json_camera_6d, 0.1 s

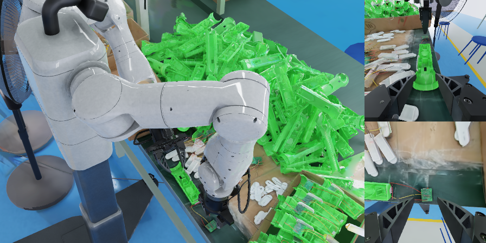R 88 295 1246, -2 68 74, 56 61 -55, 50. L -22 156 1405, 39 92 -8, -88 34 -33, 53. Camera 1141, 0 -70 -71
{"right": {"position": [0.088, 0.295, 1.246], "rotation": [0.825, -0.406, 0.393, 0.565, 0.614, -0.551], "gripper": 0.050}, "left": {"position": [-0.022, 0.156, 1.405], "rotation": [0.276, -0.196, -0.941, -0.879, 0.344, -0.330], "gripper": 0.053}}

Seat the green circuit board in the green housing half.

{"right": {"position": [0.090, 0.300, 1.250], "rotation": [0.804, -0.427, 0.413, 0.594, 0.599, -0.537], "gripper": 0.039}, "left": {"position": [-0.022, 0.156, 1.405], "rotation": [0.277, -0.195, -0.941, -0.879, 0.344, -0.330], "gripper": 0.013}}
